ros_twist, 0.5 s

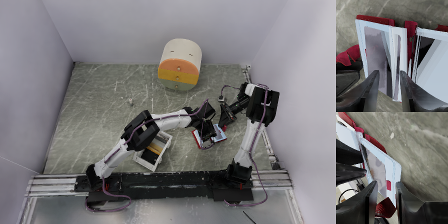R 289 -304 21, -26 75 -61, 19 -58 -79, 24. L 242 -247 26, -21 -65 -73, -26 76 -60, 23. Camera -175 35 938, 51 -5 -86, -3 -100 4

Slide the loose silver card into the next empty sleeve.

right_twist: {linear: {x: 0.000, y: 0.000, z: 0.000}, angular: {x: 0.00, y: 0.00, z: 0.00}}
right_gripper: {position: 0.024}
left_twist: {linear: {x: 0.000, y: -0.001, z: -0.002}, angular: {x: 0.00, y: 0.00, z: 0.00}}
left_gripper: {position: 0.024}
